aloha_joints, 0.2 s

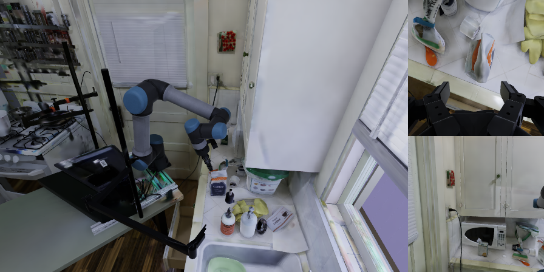R joints -60 -100 -96 -239 -100 144, 130 -402 230, 28 -12 -95, -38 -92 1, 70. Camera -435 -1085 1055, 50 64 -58, 79 -62 0
[-1.040, -1.740, -1.681, -4.179, -1.746, 2.517, 0.83]

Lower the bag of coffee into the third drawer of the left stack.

[-1.079, -1.775, -1.646, -4.164, -1.770, 2.529, 0.83]
